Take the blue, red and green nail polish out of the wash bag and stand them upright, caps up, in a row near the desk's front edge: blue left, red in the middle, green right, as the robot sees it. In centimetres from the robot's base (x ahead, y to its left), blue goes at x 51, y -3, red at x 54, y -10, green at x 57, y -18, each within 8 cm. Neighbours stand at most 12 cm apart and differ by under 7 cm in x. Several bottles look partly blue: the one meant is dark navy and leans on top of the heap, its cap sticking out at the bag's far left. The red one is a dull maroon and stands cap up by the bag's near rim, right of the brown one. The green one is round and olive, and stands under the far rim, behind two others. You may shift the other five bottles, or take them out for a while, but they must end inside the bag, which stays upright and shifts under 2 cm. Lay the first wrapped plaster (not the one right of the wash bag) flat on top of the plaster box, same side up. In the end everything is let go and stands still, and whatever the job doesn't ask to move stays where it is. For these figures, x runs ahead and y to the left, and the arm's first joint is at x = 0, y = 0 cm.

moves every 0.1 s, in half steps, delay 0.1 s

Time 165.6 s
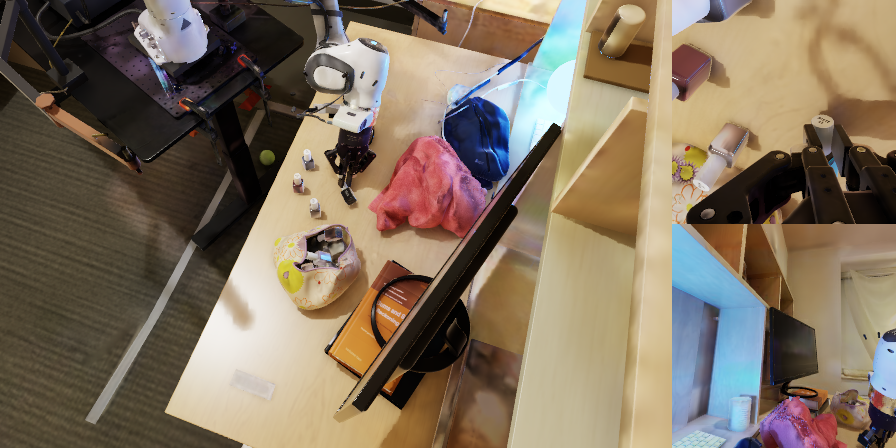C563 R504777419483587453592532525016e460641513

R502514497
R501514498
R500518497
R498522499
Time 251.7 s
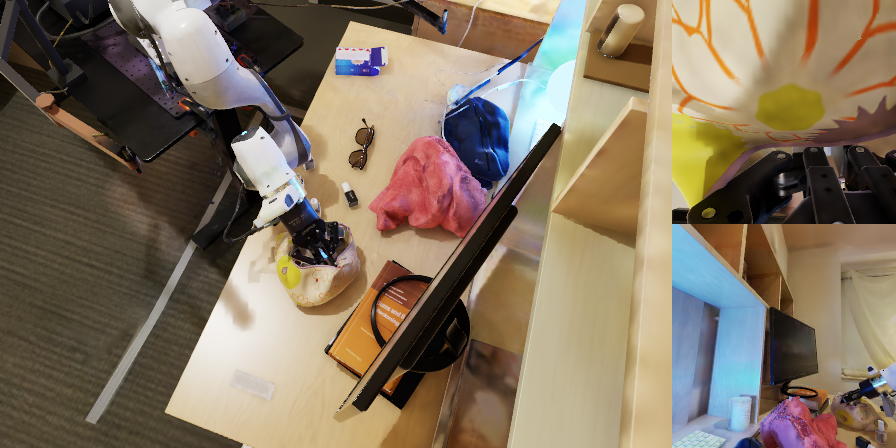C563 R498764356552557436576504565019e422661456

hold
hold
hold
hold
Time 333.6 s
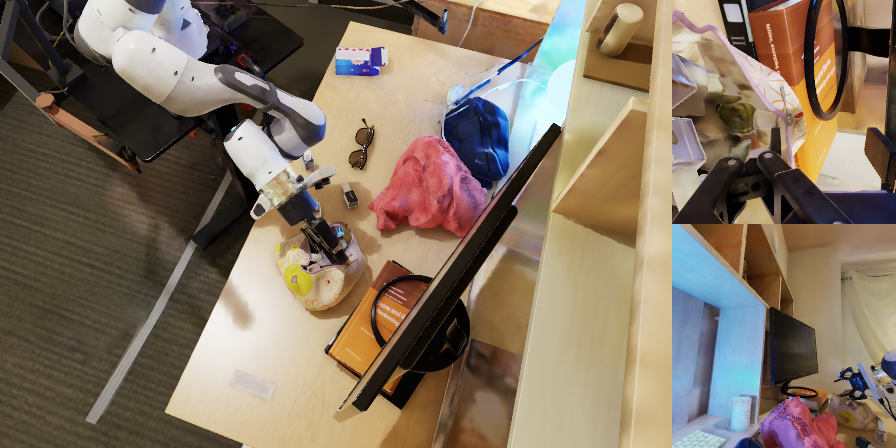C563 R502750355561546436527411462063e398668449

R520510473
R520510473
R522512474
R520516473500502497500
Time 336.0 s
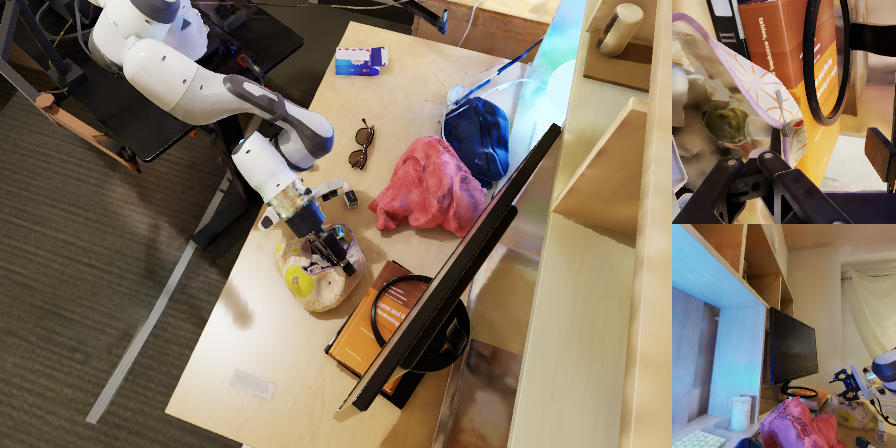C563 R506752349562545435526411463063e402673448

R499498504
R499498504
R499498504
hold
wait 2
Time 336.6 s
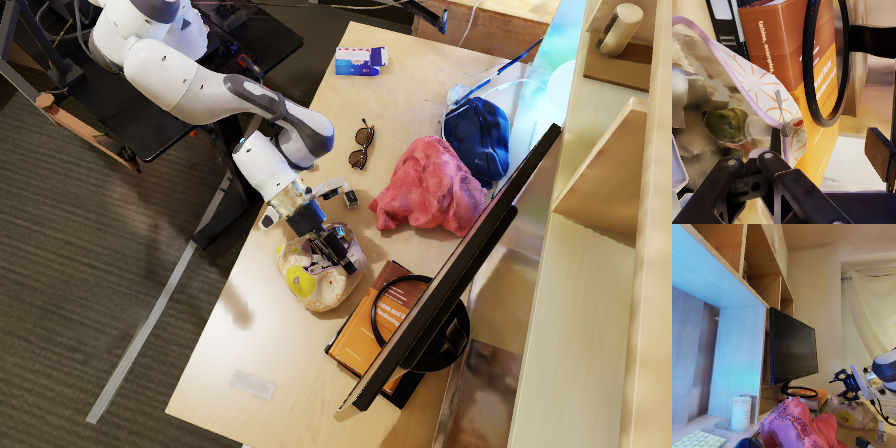C563 R506752350562545435526411463063e402673448

hold
hold
hold
hold
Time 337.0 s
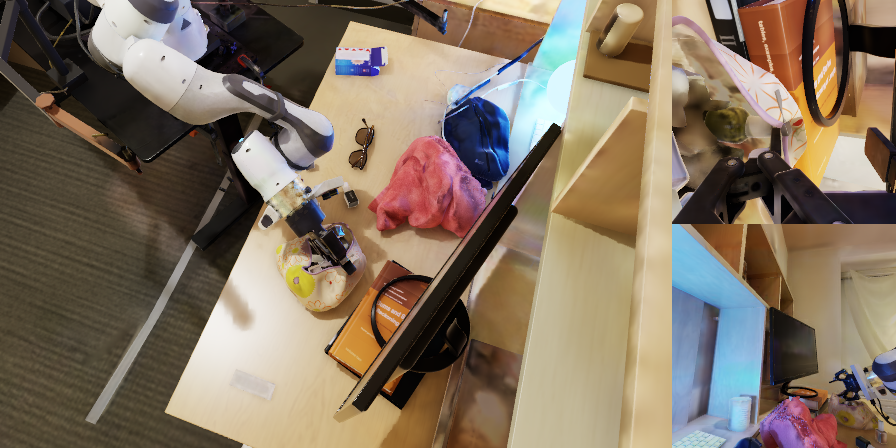C563 R506752350562545436526411463063e402673448

R497500498
R494500498
R494500495
R492500494
R498502493
R502504494
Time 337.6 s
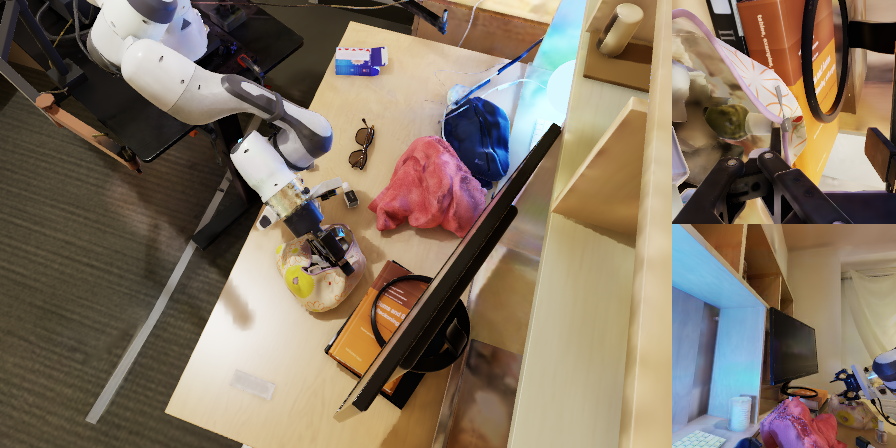C563 R505752349561545435526411463063e401673448

R504504495
R505504496
R505504496
R505504496
R505504496
R505504496
R505504496
R505504496
R504504495
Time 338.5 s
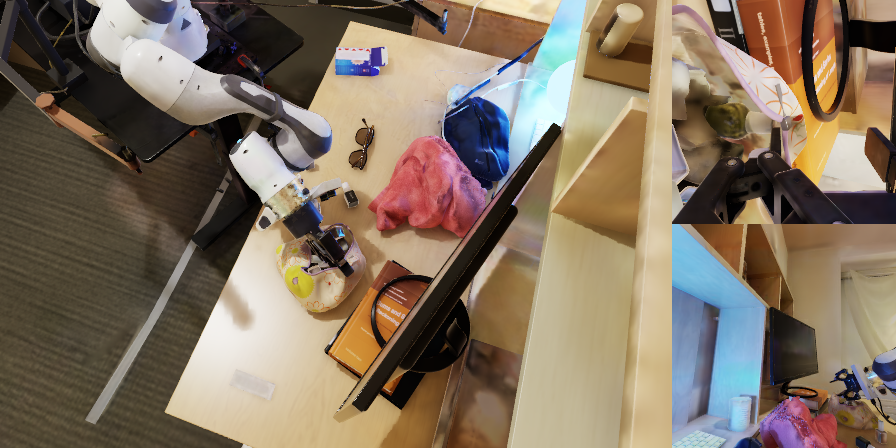C563 R505752349562545435526411462063e401673448

R502504497
R502502497
R502502497
hold
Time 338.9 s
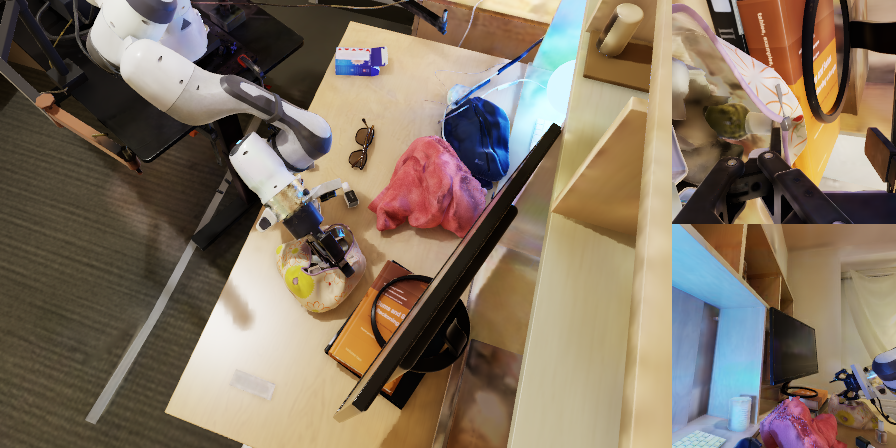C563 R505752349562545436526411462063e401673448

hold
hold
hold
hold
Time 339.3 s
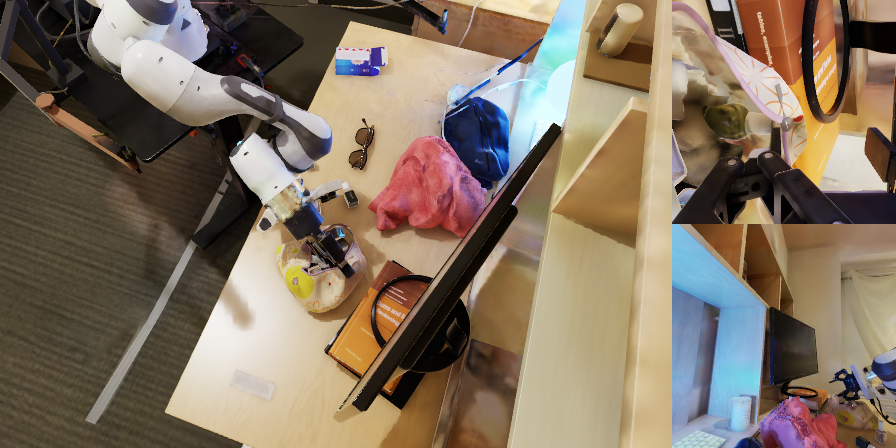C563 R505752348562545436526411462063e401673448

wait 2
R499502502
R500502500
R501504498
R502506497
R504506495
R504506495
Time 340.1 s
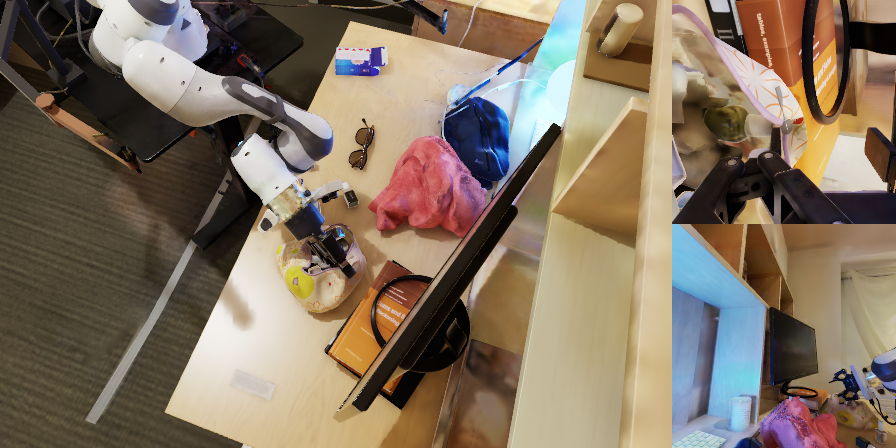C563 R506753348562545436526411463063e402674448

R501506496
R500506497
R500506497
R500506497
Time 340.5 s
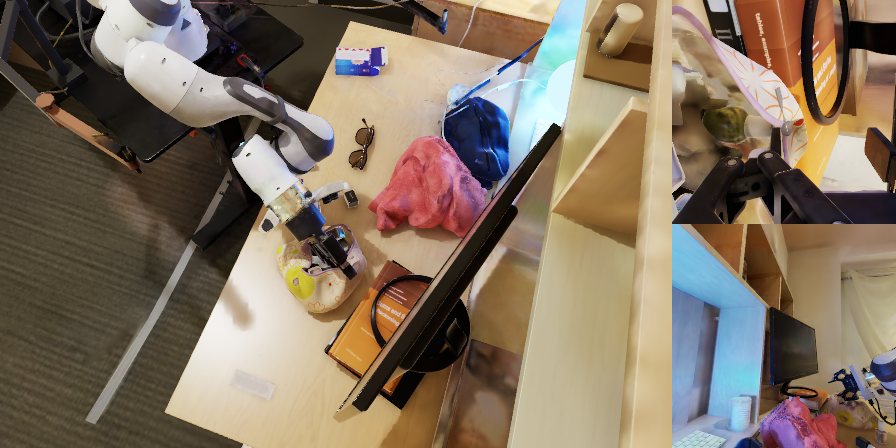C563 R506753348562545435526411463063e403674448

R498506499
R498506499
R500506500
R500506500
R500506500
R499504502
R499504502
R499504502
R499504502
R499504504
R497504508
R496504509
R494504511
R492504514
R491504516
R490504517
R487504520
R486504522
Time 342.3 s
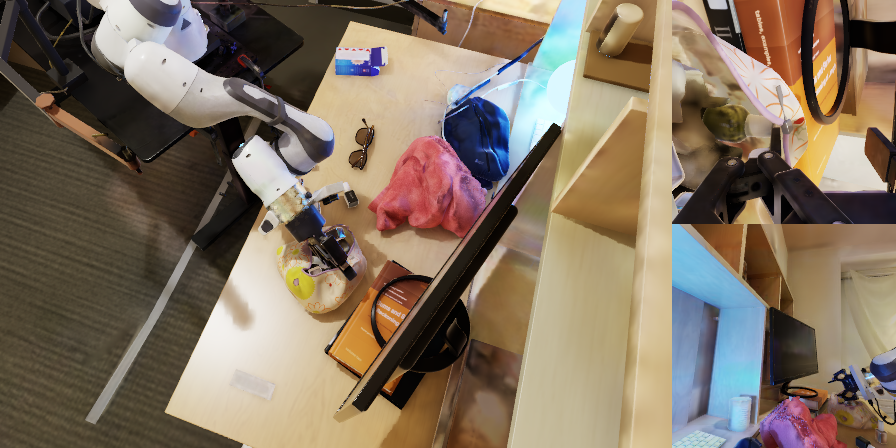C563 R506753348562545435526411463063e403675448

R484502521
R487488518
R484482515
R481480516
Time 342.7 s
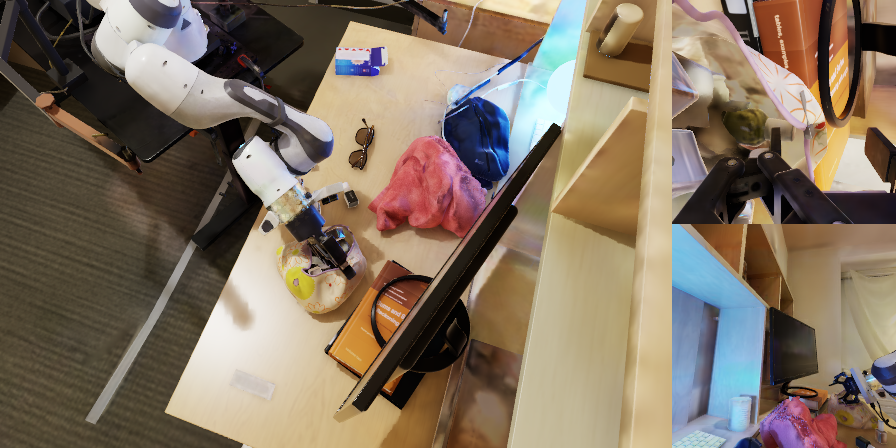C563 R506756349562547437527412462063e403675448

R481478516
R478476516
R480476517
R481474516
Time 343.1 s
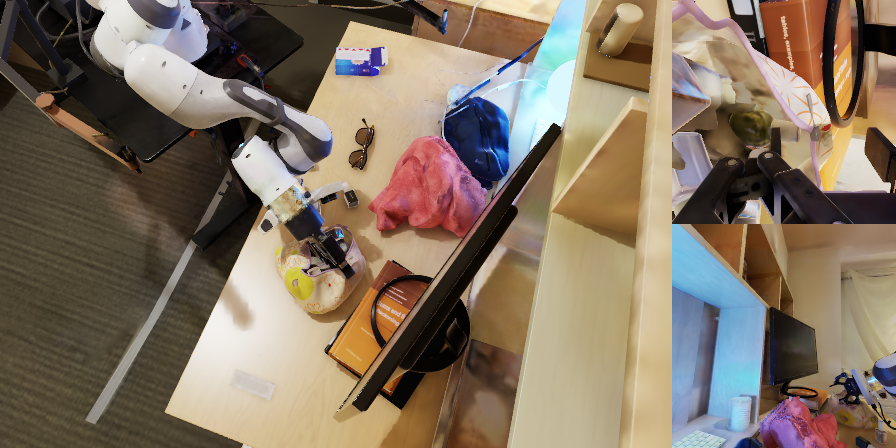C563 R505757350562547437528412462063e402675448

R483472512
R484474511
R486474512
R486474512
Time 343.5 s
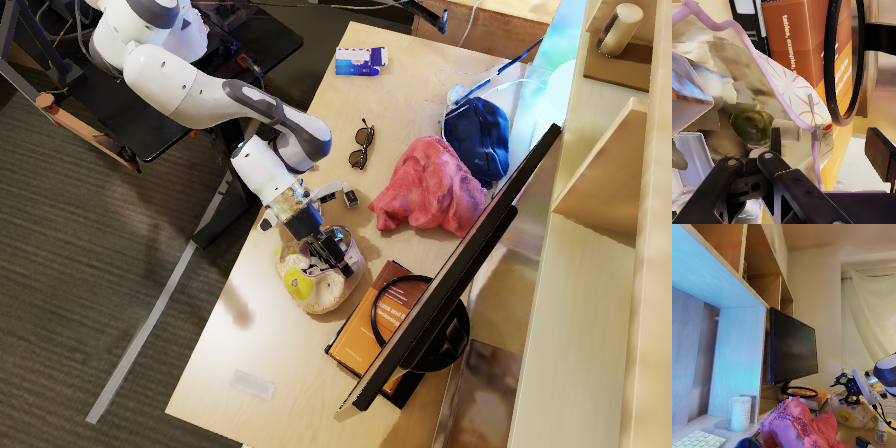C563 R505757350561546436527412462063e401675448

R488476513
R495480514
R500486513
R507492510
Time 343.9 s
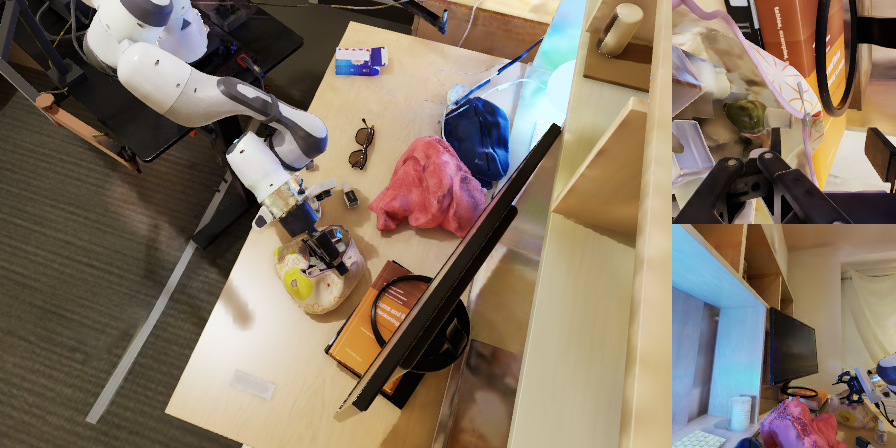C563 R502754351561545435526411463063e399674448

R508498506
R506502502
R502504497
R501502496
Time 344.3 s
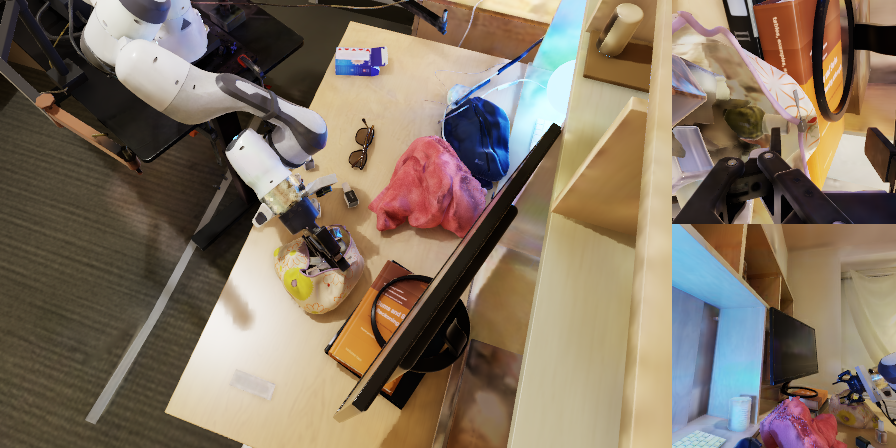C563 R503753353562545436526411463063e398672448

R502502494
R502502494
R501502496
R501502496
R502502494
R502502494
R502502494
R501502496
R502504497
R501504498
R501506498
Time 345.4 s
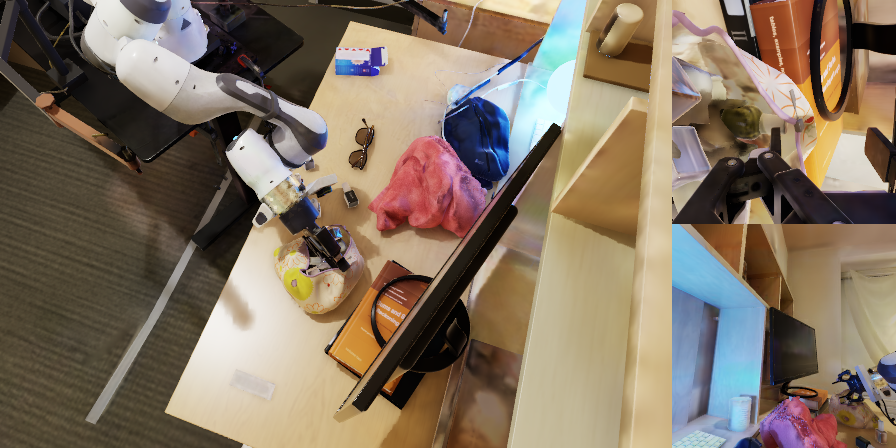C563 R503753352562545436526411463063e399672448

R498506499
R498504499
hold
hold
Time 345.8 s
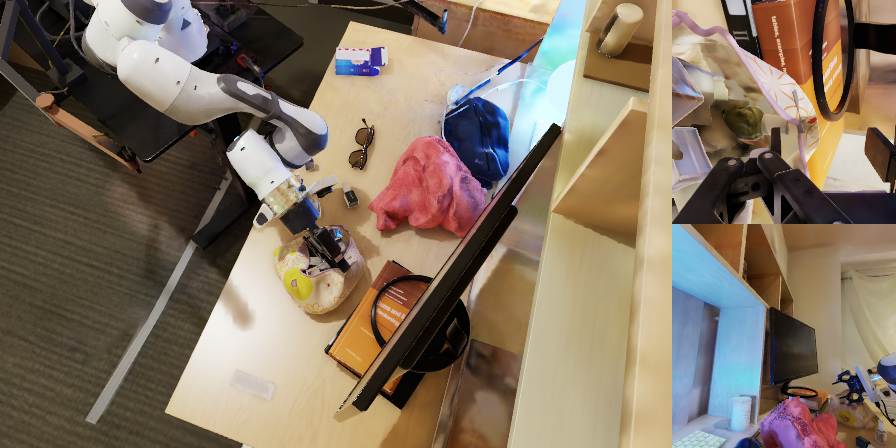C563 R503753352562545436526411462063e399673448

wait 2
R500496500498500499500
R500492500497498498500
R501488498495498496509
R504484498494496495509
R507482498490494493515
R508482496487492490508
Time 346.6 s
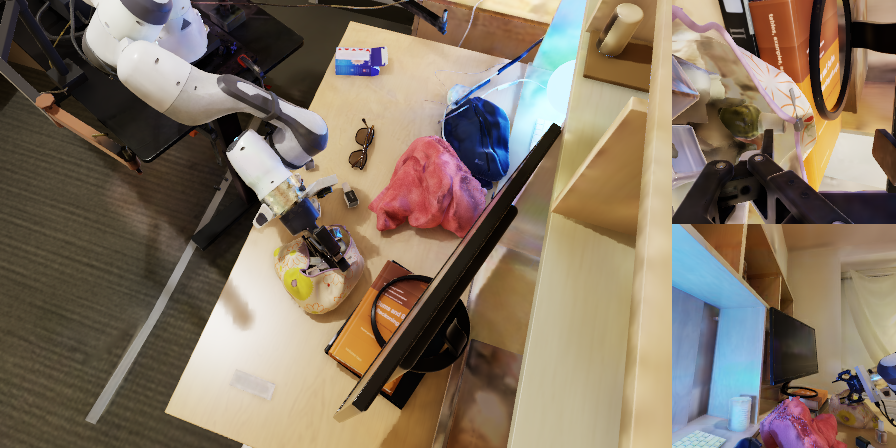C563 R503753352562544435526410464074e399673448

R506484495487492488512
R504486491487494488506
R501488488487494488505
R503486490487494488500
